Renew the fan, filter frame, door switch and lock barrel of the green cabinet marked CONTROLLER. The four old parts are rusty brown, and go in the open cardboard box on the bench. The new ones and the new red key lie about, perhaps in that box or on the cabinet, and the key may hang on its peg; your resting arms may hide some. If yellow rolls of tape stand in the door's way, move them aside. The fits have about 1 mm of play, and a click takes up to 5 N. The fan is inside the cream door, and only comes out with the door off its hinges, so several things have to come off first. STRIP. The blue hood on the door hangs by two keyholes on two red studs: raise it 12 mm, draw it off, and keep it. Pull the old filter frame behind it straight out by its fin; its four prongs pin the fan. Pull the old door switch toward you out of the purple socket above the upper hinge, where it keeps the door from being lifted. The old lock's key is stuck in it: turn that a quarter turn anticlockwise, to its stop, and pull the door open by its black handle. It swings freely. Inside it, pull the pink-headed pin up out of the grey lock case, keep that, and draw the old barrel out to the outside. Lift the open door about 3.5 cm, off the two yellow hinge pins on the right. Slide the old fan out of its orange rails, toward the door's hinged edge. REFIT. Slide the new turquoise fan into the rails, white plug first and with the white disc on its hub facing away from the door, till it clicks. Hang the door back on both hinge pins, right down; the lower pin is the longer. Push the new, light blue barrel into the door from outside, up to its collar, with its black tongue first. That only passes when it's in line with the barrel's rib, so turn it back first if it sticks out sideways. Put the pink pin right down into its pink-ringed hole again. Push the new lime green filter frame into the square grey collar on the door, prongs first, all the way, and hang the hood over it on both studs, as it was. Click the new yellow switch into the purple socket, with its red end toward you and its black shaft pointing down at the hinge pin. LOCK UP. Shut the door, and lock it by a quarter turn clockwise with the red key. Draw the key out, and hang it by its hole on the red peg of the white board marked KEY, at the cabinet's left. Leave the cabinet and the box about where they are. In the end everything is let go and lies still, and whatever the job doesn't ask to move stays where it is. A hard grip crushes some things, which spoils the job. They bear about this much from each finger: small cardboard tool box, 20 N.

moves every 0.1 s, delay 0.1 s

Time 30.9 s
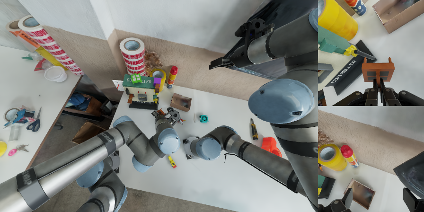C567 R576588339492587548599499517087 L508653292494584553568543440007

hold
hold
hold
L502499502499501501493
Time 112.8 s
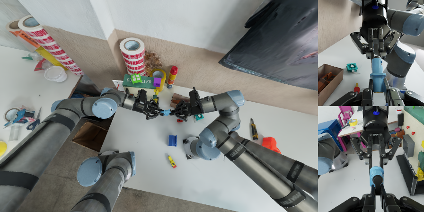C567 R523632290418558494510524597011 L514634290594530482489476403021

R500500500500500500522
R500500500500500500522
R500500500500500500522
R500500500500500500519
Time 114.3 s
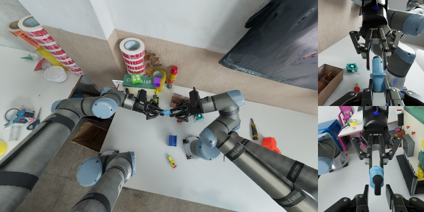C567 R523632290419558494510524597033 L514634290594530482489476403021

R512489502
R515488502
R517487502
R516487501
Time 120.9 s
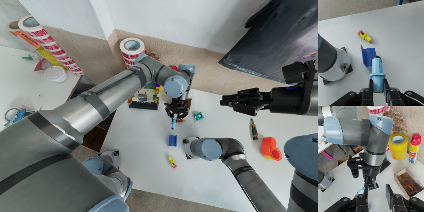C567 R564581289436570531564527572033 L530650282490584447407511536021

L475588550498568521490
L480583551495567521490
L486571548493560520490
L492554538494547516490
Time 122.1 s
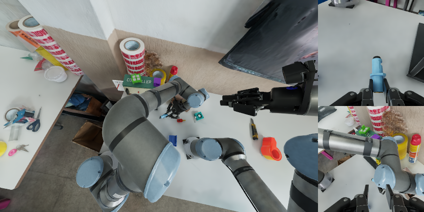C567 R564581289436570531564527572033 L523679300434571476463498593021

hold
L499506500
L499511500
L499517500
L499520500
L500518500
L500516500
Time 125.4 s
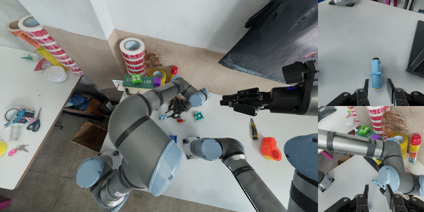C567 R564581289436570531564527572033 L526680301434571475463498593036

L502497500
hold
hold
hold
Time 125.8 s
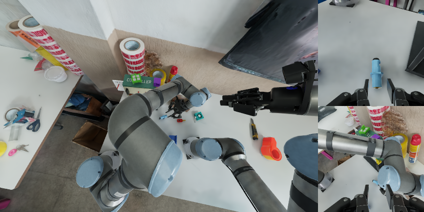C567 R564581289436570531564527572033 L526679301434571476463498593036

L500500499500501498500
L500496498498502495500
L500491495496505489500
L499484492494509483500
L499477490493513477500
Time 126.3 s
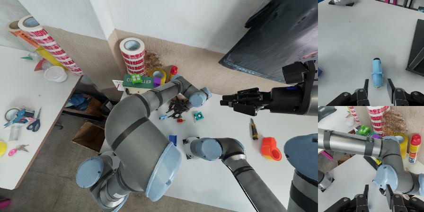C567 R564581289436570531564527572033 L527678300438574476466501594036

L499471488492517471500
L499466486492521467500
L499463484493525464500
L499461482496529463500
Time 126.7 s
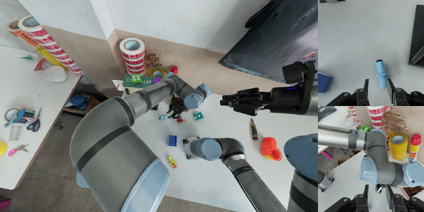C567 R564581289436570531564527572033 L527670297455587479482514597036

L499461481498532463500
L499462480501533464500
L499465481503532467500
L498469482505529472500
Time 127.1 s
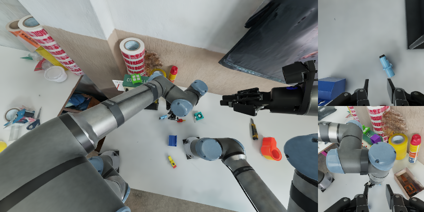C567 R564581289436570531564527572033 L527661293479597487513516598036

L498475485505525477500
L498482489505518483500
L499489493503512489500
L499494496502507494500
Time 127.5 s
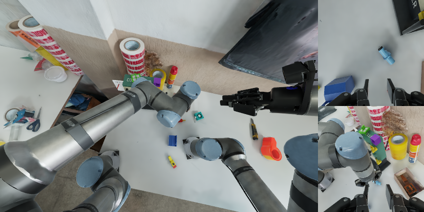C567 R564581289436570531564527572033 L527655289495600494534507594036

L499498498501503497500
hold
hold
hold
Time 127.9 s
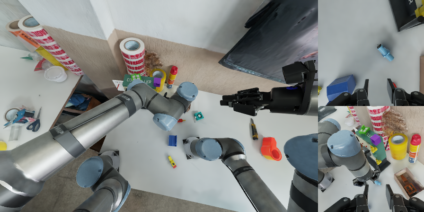C567 R564580289436570531564527572033 L527654289498600495536505593036

L498500501
L496499503500502500500
L493497506501504499500
L488495509502507498500
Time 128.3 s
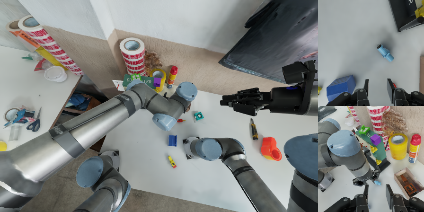C567 R564580289436570531564527572033 L526654289498600495537505593036

L483492513503509496500
L477489516505512495500
L472487519506514494500
L467485521507517494500
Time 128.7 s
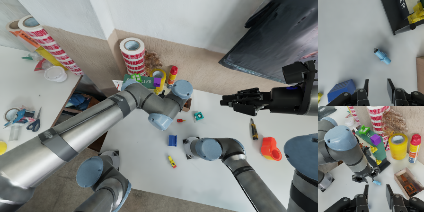C567 R564580289436570531564527572033 L522652292501600498545501589036

L463484522509519494500
L459483523510521494500
L455483523512522495500
L452483523514524496500
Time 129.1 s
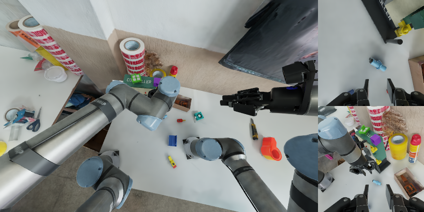C567 R564580289436570531564527572033 L512648297507600505558492581036

L449483522515525497500
L447483521516526498500
L446484519517527500500
L445485517518527501500
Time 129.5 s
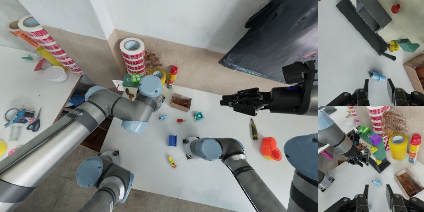C567 R564580289436570531564527572033 L498643303512598517575480562036

L445486515519527503500
L445487513520527505500
L446488511520526507500
L447489509520525509500
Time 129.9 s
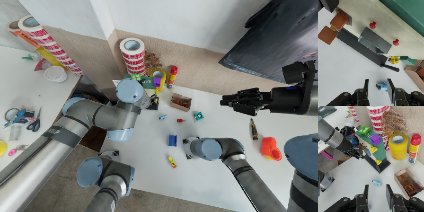C567 R564580289436570531564527572033 L487640306514595529587474543036

L449491507520524511500
L451492506519523513500
L454494504518522514500
L457495503517521514500
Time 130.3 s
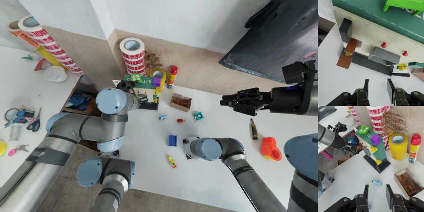C567 R564580289436570531564527572033 L474638307512590541595478520036

L461496501516519514500
L464497501514517514500
L468498500512515514500
L473499500511512513500
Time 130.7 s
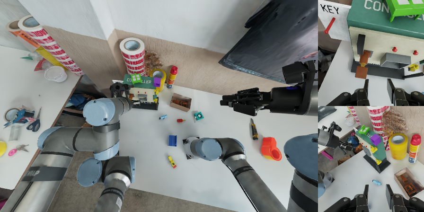C567 R564580289436570531564527572033 L465637307509586551599488503036

L477499499509510511500
L482499499507508509500
L487500499505506506500
L492500500503504504500
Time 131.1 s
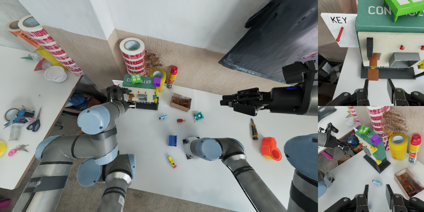C567 R564580289436570531564527572033 L460636307506582556600497494036

L495500500501502502500
L498500500
hold
hold
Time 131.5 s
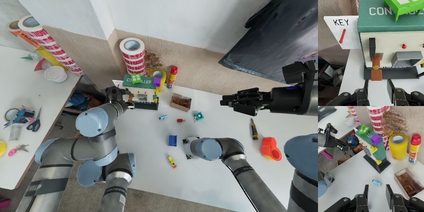C567 R564580289436570531564527572033 L459636307506582557600499492036

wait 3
L500505503501500500510
L500511505502500500510
L500511506502500500510
L501515507502500499510
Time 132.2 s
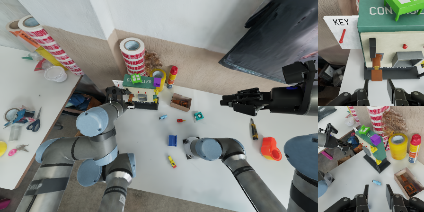C567 R564580289436570531564527572033 L459638308505581558600499492043

L502517508
L502519509
L502521511
L503521512
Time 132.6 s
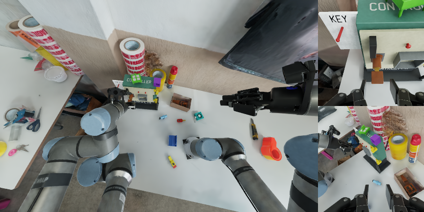C567 R564580289436570531564527572033 L459642310506581559600498492046

L503517510501500500500
L502516509
L502514508
L501512506
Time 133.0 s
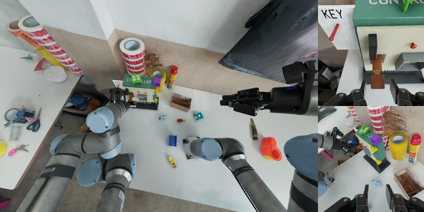C567 R564580289436570531564527572033 L459645313506580559600498492046

L501510505
L501507503
L501505502
L501503501500500500460
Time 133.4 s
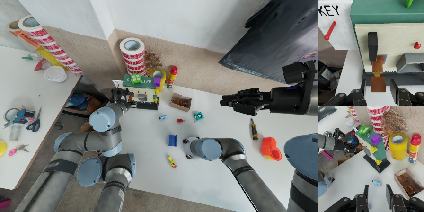C567 R564580289436570531564527572033 L459647314506580559600499492046

L501502500500500500460
L501501500500500500460
L500501499
L500501499500500499466
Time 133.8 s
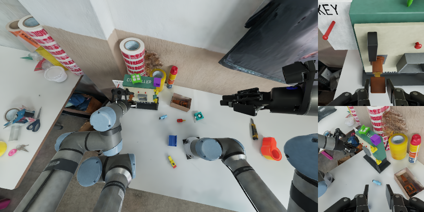C567 R564580289436570531564527572033 L460648314506580559600499492026

L500501499500500499473
L500501499500500499473
L500501499500501500473
hold
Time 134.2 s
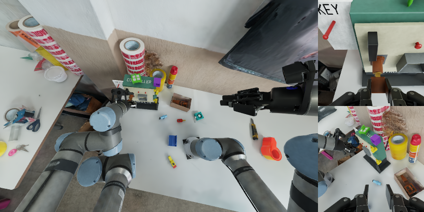C567 R564580289436570531564527572033 L460648314506580560600498492026

hold
hold
hold
L500501500499500495490
